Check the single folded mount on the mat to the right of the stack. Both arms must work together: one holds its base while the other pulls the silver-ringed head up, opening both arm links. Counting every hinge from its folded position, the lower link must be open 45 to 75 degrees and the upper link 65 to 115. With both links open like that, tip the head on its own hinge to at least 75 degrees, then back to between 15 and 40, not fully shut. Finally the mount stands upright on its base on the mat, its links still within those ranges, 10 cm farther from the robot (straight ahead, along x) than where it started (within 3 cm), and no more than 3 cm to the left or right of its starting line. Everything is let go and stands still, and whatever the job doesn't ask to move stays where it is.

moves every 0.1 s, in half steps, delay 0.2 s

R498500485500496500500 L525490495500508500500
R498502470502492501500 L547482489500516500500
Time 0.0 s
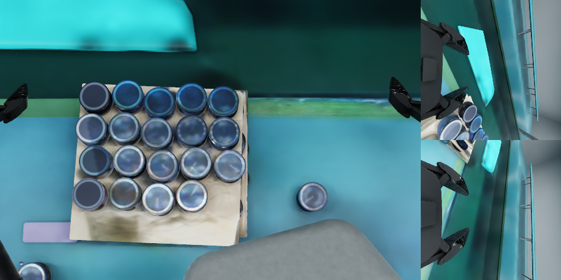C578 R597753339476556579596503527092e586717207 L404753338532557576592501461093e432714218

R500506458502490501500e540486451 L563480485500520500500
R497508453502488501500e548480445 L568480483500520500500
R496510451500488500500 L572480484499522502500e483494474
R497510468500494500500 L547490489500514500500e478492481
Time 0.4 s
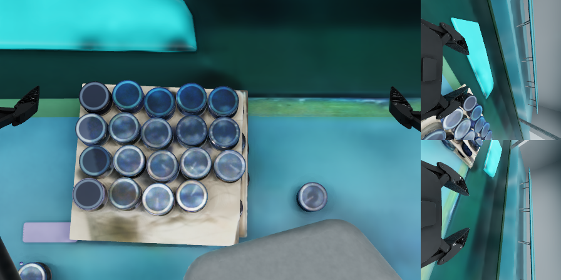C578 R596753334471554579594503533092e589715202 L413750336540557572587501451093e432714216

R498508472502494501500e531482467 L546494486498514501500
R490508464502490501500e537478461 L561492485498518501500
R491520452498488499500 L574486484499524502500
R491514468499492502500 L545494488500514500500
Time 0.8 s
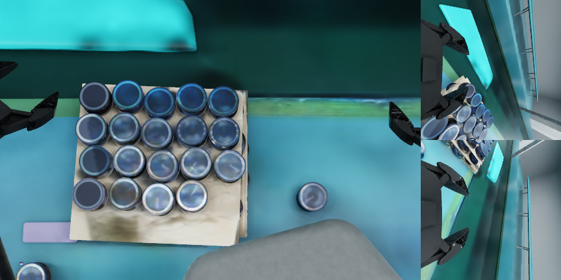C578 R594754326465552578592503540092e594712194 L426747333549557566580501440093e430714213

R496512472500492500500 L545496490500514500500
R489512466502490501500e526478470 L563494485500518500500e488494492
R488518457502490501500e529474467 L576490483500522500500e487494494
R491518468498492499500 L546496486499514502500
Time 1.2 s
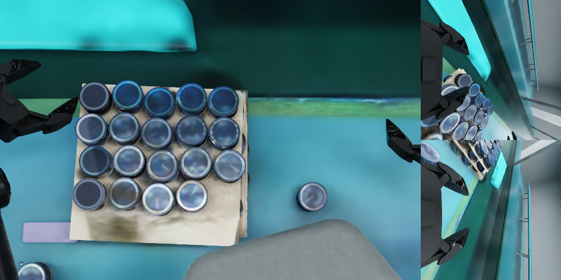C578 R592756320460551576589503545092e597709189 L435745331555557561573501432093e429713212

R488518469498492501500 L547498489499516502500
R485514466501488502500 L563498485498520501500
R483522458501488502500 L575494485500522500500
R491516472500494500500 L548494493500514500500
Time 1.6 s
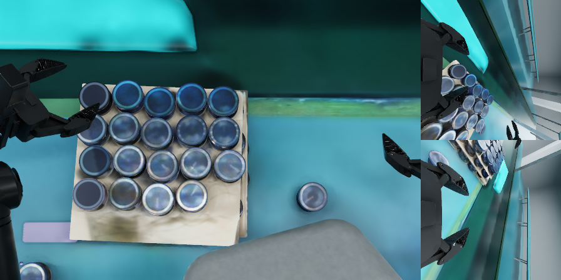C578 R589758313453550573585503553092e601706184 L449744328563558552563501422093e428713212

R487514473500494500500e515484486 L547496491500514500500
R481514467502490501500e517482484 L562496489500518500500
R480524456499488502500 L575496485500524500500
R488518471498492501500 L548496491502516501500
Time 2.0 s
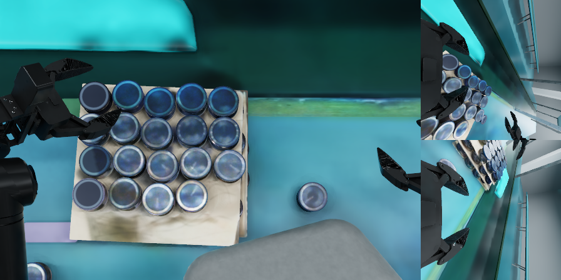C578 R587760308449548571582502557092e602704181 L458744326568558545555501417093e428713213

R487516473499492502500 L546498493501514502500
R482514470502490501500 L560500487499518502500
R478524460499488502500 L575498485500522500500
R485516473499492502500 L547498491500514500500
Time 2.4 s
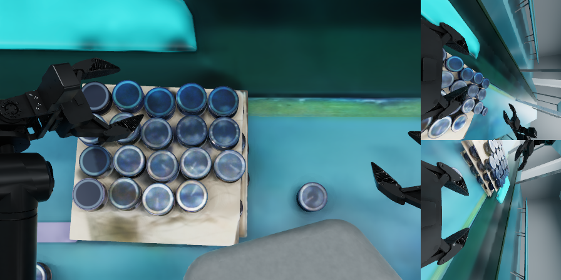C578 R583763301444547568578502563092e603702179 L472744323573558535543501410093e428713215

R487518475500494500500 L547500491500514500500
R480518469502490501500 L560502487500518500500
R476524462499488502500 L575502485500524500500
R487516475500492500500 L548502491500514500500
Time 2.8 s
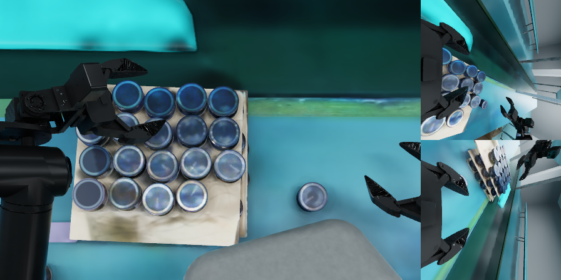C578 R580766297439546565574502567092e603701177 L481743321576558528534501406093e429713218

R486516477500492500500 L547502491500514500500
R480518469502490501500 L560506487499518502500
R475524463499488502500 L575504485500522500500
R485518475499492502500 L549502490500514500500
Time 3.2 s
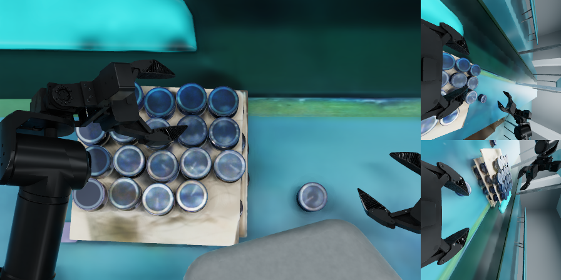C578 R576769291434545561568501573092e603701177 L494744319579559517520501402093e431713223

R483516478500492500500 L547504489498514499500
R479518473502490501500 L560508487498520499500
R474520467502488501500 L574508484500524500500
R483516478500492500500 L547506491500514500500
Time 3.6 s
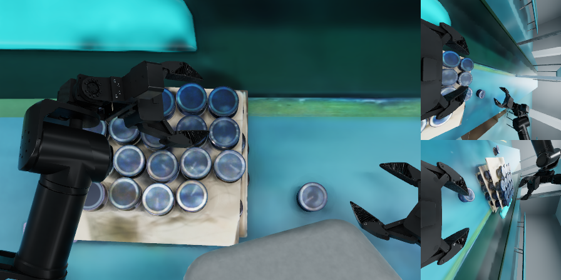C578 R572772286430544557564502577092e602701176 L504745316581558508510501400093e433713227

R480514482499492502500 L547506489500514500500
R476518476502490501500 L560510487499518502500
R471522471502488501500 L574510482500522500500e517492542
R482514482501492502500 L547506489500514500500e504492530
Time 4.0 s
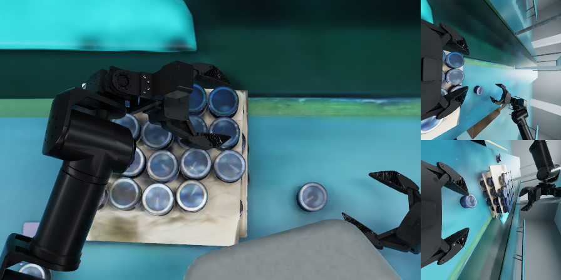C578 R567775280426543552558501582092e602701177 L517747313581559497496501400093e437713234

R482514484501492502500 L543510488499514502500
R475518480502490501500 L556514485499518502500
R469522476500490500500 L568514481500522500500
R477514485499494502500 L545510488500514500500
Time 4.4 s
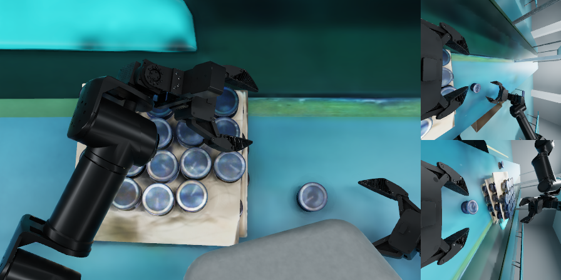C578 R564778277423541548553500585092e602702178 L526748311580559489486501401093e440712239

R490506493 L536510492498512499500e506488529
L534510491500512500500e503486532
L529512492501510502500
L524510490499508502500
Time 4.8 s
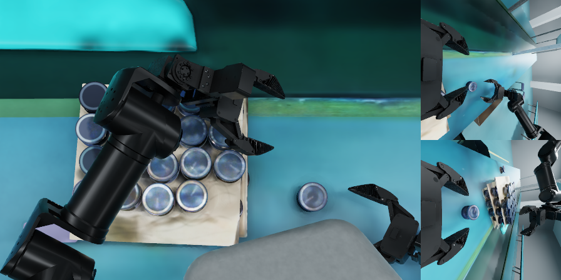C578 R560780274421541545550501587092e601703179 L537750308579558480474501403093e445711245

L521506494500508500500
Re510498503 L518506495500506500500e498488520
Re510496503 L516504496499504502500e494488521
L509508497499506502500
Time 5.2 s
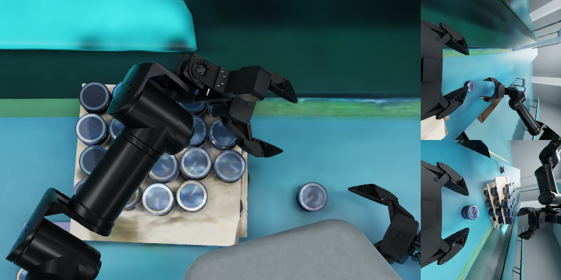C578 R560780274421541545550501587092e601703179 L541752307578558476470501405093e446709249

L511506497
L514506496499504502500
L509502497
Le490492512
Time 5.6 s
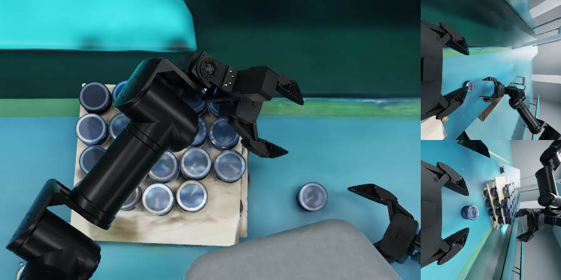C578 R560780274421541545550501587092e602703180 L544753306577559474467500406093e446708251

Le489492509
L496502501
hold
hold
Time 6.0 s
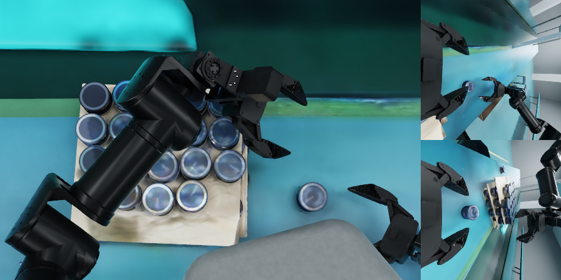C578 R560780274421541545550501587092e602703180 L545753306576559473466500406093e446707253

hold
R494508505
R491518510
R480528517
R472532523
R481520515
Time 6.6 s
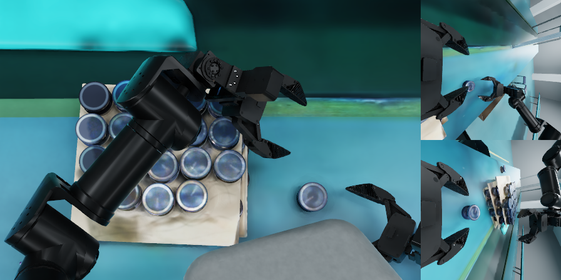C578 R559783275421541545550501587092e602704181 L545753306576559473466500406093e446707253

R483516514502500501500
R481520513
R477520514
R486510511
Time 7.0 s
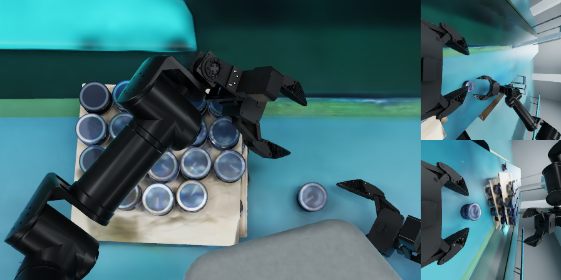C578 R555788278421541545550500587092e599707186 L545753306576559473466500406093e446707253

R489508509502498499485e508502515
R489510509502498499485e508502517
R489512507500498500488
R489510507500500500495
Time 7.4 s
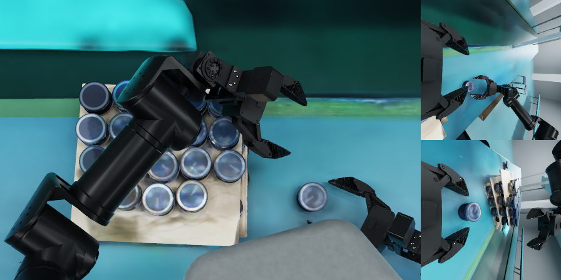C578 R552791279421541545549499587083e598709189 L545753306576559473466500406093e446707253

R489510509
R487510509
R491506508
R494502505500500500460
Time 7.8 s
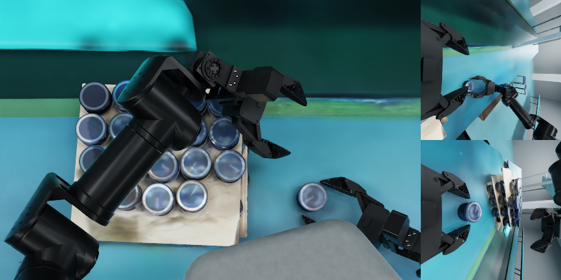C578 R551793280421541545549499587078e598710191 L545753306576559473466500406093e446707253

R497500503500500500460
R497498503500500500460
R496498501500500500460
R496498501502500501460
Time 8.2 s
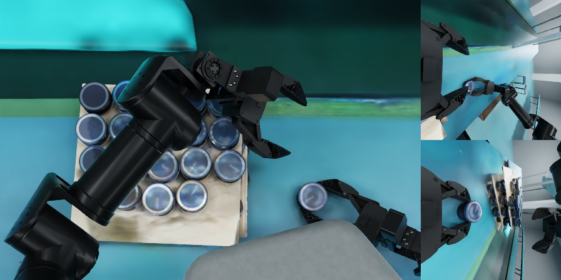C578 R551794281421541545549500587057e598710192 L545753306576559473466500406093e446707253

R498500501500500500460e507498504
Re509498505
hold
hold
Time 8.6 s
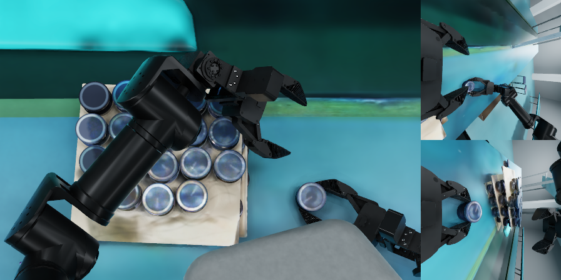C578 R550794281421541545549500587057e598710192 L545753306576559473466500406093e446707253

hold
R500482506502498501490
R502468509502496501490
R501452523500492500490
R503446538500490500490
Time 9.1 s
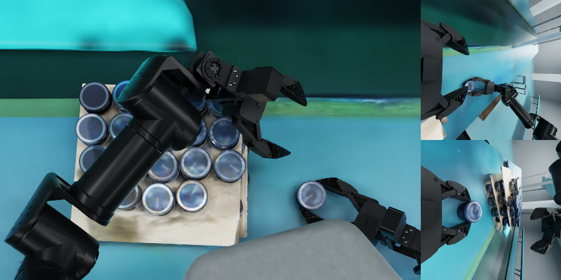C578 R550791282420541544548499588057e599710192 L545753306576559473466500406093e446707253

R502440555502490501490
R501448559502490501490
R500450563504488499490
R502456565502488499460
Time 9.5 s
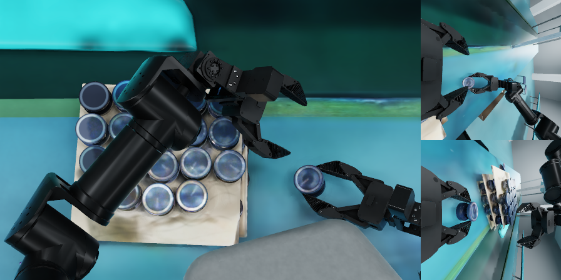C578 R550782289417541538542501591048e603709194 L545753306576559473466500406093e446707253

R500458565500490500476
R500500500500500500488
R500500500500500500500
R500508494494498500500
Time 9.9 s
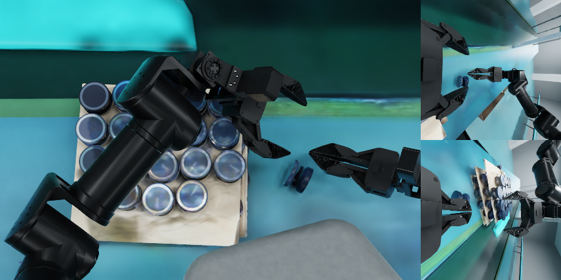C578 R550774301415540534537499593000e606709203 L545753306576559473466500406093e446707253

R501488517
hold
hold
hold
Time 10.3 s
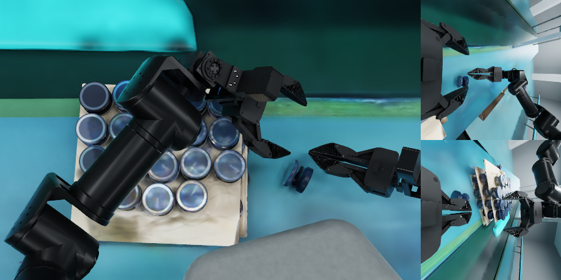C578 R550774301415541533536500593000e606709202 L545753306576559473466500406093e445707253

R505500497496500493540 L487488500
R508498494494502486540 L474474503
R509494490492502477540 L452470507
R512494487489502474540 L435472508
R507490492493500481540 L446484507
R505494489494500479540 L446486505
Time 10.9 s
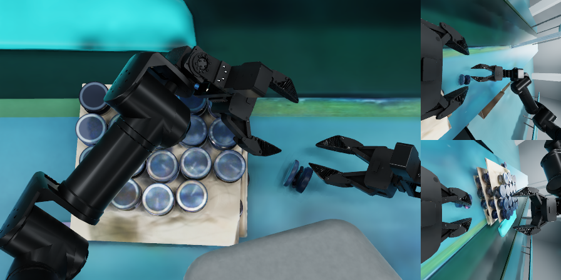C578 R552774299422555531538502592048e609707199 L536747307576559472466500406093e440706252

R507498483489502474530 L439482503
R498494485493500481517 L446488507
R496496486492500483507 L448488505
R499504483489502480500 L448488501
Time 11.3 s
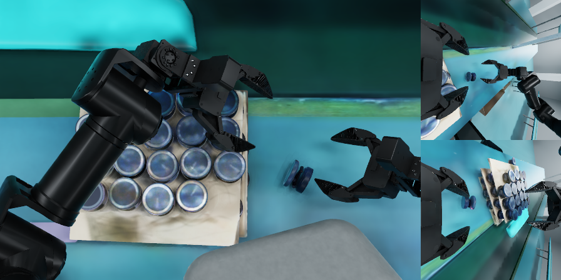C578 R554773298431567529540501592088e612704198 L527744308576559473466500406093e433704251

R493498488495500482500 L448490507
R493498494497500489500 L468496503
R495502488492500483500 L487500500
R496504484488502471500 Le489492503
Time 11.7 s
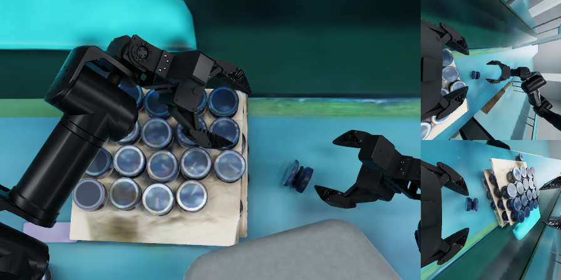C578 R554773295441576525541502591092e613704199 L517742309576559473466500406093e428703250

R486500483488500469500 Le488492505
R481500486490498472500
R486500492494498484500
R485500495494498486500
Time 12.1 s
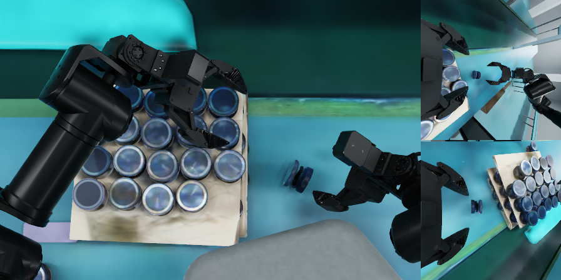C578 R554775291458589519544502590092e614705206 L516742309576559473466500406093e426702250

R497508491490502478500
R487504494494498479500
R490506493494498479500
R494512492490500476500
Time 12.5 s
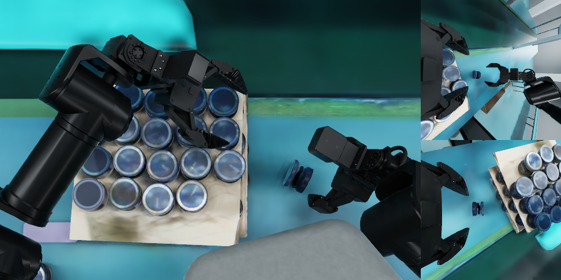C578 R553776289471595514545501589092e612706217 L516742309576559473466500406093e426702250

R492510498491500481500
R493504502497498491500e480504532
R498502501
R501504498
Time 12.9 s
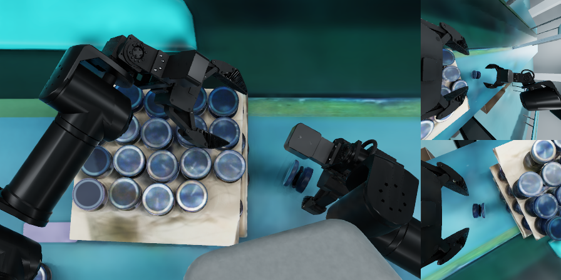C578 R552777288484598508546500589092e609707229 L516742309576559473466500406093e426702250

R499504498
R499504498
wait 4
R498508499
R496516501
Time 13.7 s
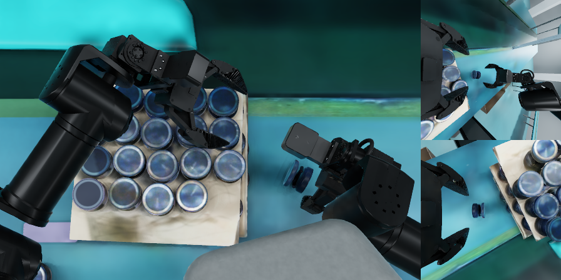C578 R552778288484598508546500589092e608707229 L516742309576559473466500406093e426702250

R494528500
R492534500500498500500
R495522496
R499520498e478516477
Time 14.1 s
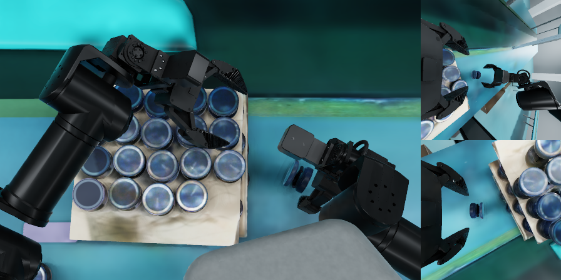C578 R550782288485598508545499589092e606709228 L516742309576559473466500406093e426702250

R497522503e473518473
R498528493
R501514498
R500510500500500500486
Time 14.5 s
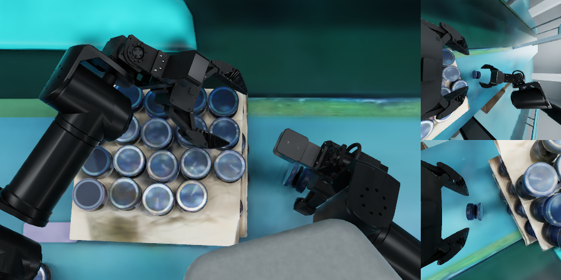C578 R549787288485598508544500590092e602711224 L516742309576559473466500406093e426702250

R499512502500500500486
R499514502498500499489e480510484
R499514502498500499495e478510483
R499516498
